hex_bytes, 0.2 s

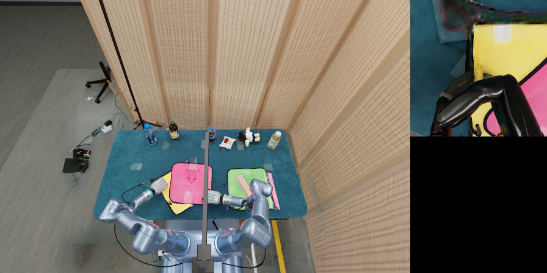R 58 1405 433, -2 100 1, -100 -2 5, 66, tips -33 89 120, -44 143 135, -48 85 91, -60 85 75, -70 83 58. L -287 1404 501, 0 100 0, 81 0 58, 8, tips 26 98 106, 50 109 129, 49 82 88, 57 80 67, 73 82 57. Camera 1418, 1 83 55, 100 -1 0

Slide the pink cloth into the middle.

8017FF81E8077FC7FDD1783986577B7F67247EC800800800800800800800800800800800800800800800FFF800800800800800800800800800800800800800800800
